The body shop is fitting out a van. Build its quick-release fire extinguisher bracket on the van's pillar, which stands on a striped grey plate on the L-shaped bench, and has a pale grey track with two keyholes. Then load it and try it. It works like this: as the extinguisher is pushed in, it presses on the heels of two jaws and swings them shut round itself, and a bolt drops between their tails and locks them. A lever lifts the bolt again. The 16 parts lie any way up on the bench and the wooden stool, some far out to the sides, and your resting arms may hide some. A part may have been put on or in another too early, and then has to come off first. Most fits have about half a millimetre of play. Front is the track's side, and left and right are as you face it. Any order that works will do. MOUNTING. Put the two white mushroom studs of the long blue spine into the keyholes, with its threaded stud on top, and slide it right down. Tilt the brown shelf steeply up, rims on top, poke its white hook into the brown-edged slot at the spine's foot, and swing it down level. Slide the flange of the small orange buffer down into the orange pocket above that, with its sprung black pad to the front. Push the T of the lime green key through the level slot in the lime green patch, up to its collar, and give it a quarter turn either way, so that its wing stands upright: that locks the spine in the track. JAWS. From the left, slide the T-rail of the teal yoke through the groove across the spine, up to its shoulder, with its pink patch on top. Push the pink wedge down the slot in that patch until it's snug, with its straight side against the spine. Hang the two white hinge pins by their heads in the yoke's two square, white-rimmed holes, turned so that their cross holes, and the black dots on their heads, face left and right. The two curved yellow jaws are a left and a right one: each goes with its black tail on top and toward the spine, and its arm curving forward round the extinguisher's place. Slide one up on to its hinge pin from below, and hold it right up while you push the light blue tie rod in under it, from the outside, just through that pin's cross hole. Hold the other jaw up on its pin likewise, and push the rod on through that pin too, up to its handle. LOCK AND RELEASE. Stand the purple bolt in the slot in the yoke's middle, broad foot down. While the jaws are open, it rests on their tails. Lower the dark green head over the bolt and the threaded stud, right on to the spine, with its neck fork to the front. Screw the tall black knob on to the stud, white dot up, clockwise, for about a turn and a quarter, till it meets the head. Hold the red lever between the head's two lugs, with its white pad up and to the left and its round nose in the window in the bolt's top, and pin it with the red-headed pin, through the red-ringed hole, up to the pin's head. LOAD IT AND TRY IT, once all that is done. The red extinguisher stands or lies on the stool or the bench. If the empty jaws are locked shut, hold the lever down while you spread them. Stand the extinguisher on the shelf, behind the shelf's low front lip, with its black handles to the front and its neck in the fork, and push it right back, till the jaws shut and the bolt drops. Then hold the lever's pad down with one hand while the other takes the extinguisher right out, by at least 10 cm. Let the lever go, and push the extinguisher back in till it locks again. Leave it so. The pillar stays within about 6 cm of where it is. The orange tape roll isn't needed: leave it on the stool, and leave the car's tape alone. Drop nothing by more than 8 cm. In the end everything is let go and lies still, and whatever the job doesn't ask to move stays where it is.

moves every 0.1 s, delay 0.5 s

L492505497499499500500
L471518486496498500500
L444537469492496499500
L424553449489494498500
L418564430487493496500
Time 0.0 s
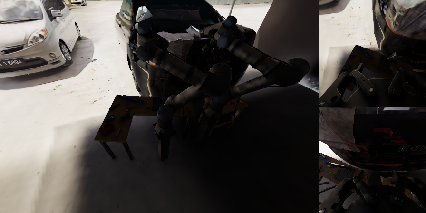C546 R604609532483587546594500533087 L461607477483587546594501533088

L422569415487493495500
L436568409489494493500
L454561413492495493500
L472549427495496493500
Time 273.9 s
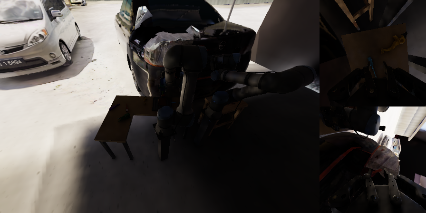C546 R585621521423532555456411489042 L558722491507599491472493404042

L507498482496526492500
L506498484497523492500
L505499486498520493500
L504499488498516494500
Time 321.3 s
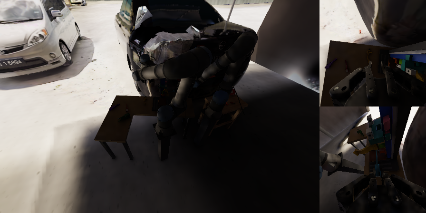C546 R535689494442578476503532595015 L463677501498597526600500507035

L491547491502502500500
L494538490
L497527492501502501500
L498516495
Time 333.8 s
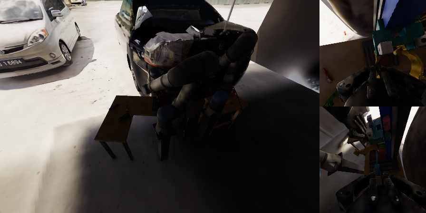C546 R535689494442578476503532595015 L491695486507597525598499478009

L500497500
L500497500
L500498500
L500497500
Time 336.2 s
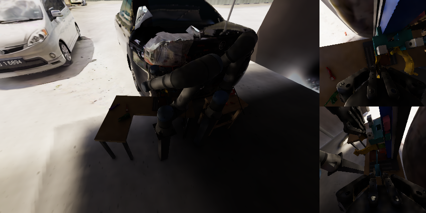C546 R535689494442578476503532595015 L491689486507597525598499478009

L500497500
L500497500
L500497499
hold
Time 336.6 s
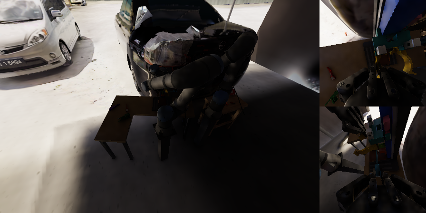C546 R535689494442578476503532595015 L491688486507597525598499478009

L500498500
L500498500499500500492
L500498500497500501492
hold
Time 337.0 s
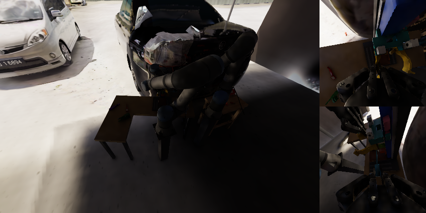C546 R535689494442578476503532595015 L491687486507597525598499478009

hold
hold
hold
hold
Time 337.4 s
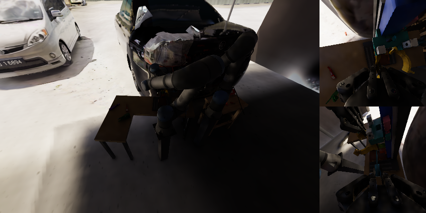C546 R535689494442578476503532595015 L491686486507597524598499478009

hold
R499501500
R498501500
R498500500
R497500501
R497500501
R497500501
R497500500
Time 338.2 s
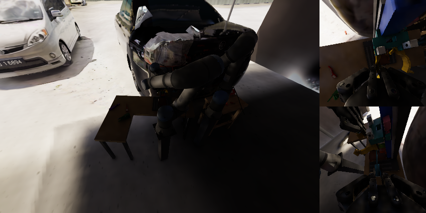C546 R535689494442578476503532595015 L491686486506597522598499478009

R497500500
R496500500
R497500501
R497500501
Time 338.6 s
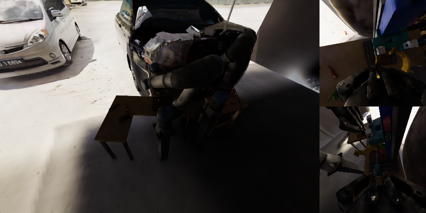C546 R534689494442578476503532595015 L491686486506597522598499478009

R497500501
R497500500
R497500500
R497500501
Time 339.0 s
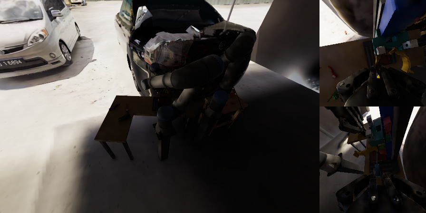C546 R533689494442578476503532595015 L491686486506597522598499478009

R497500501
R496500501
R497500500
R497500500
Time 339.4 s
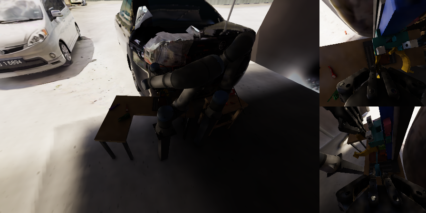C546 R532689494442578476503532595015 L491686486506597522598499478009

R497500500
R496500501
R496500501
R497500501
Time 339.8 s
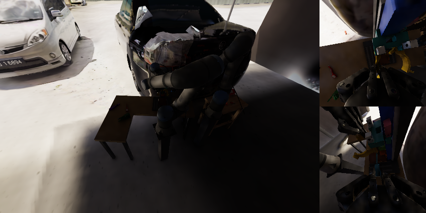C546 R531689494442578476503532595015 L491686486506597522598499478009

R497500500
R497500500
R497500500
R497500501
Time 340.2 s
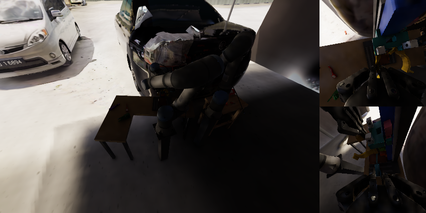C546 R530690494442578476503532595015 L491686486506597522598499478009

R497500501
R497500501
R497499500
R497500501
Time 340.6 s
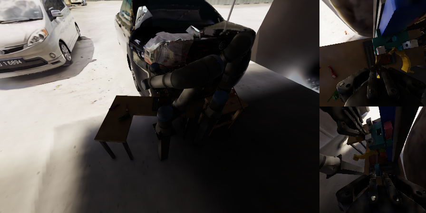C546 R529690494442578476503532595015 L491686486506597522598499478009

R496500501
R497500501
R497500500
R498500500
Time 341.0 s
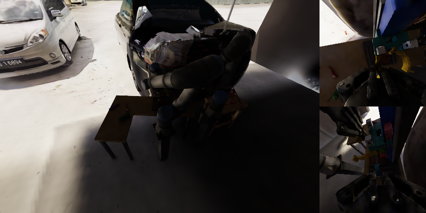C546 R528690494442578476503532595015 L491686486506597522598499478009

R497500500
R498500501
R497500501
R498500501
